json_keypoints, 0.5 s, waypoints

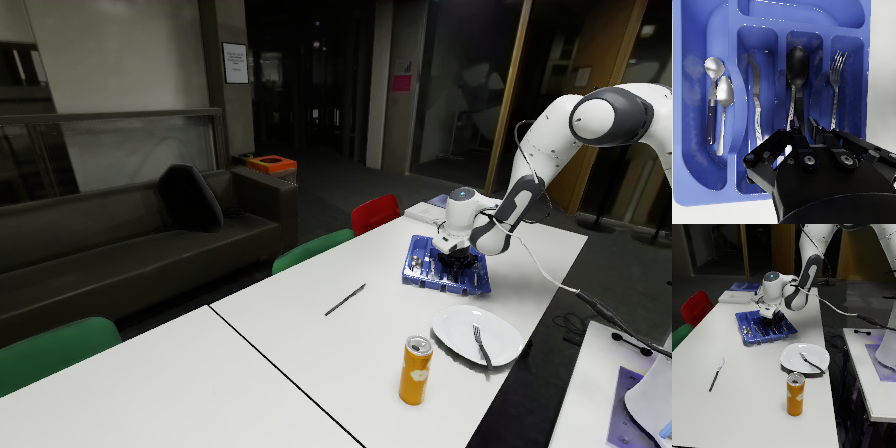R 546 -253 31, 3 -34 -94, -89 -43 12, 19. Camera 190 782 638, 61 -68 -40, -74 -68 3
{"arm": {"points": [541.9, -212.0, 143.5, 563.5, -244.8, 28.4, 528.6, -261.6, 33.3]}}

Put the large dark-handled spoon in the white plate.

{"arm": {"points": [539.6, -215.3, 129.9, 563.0, -248.9, 15.5, 528.6, -265.6, 19.8]}}
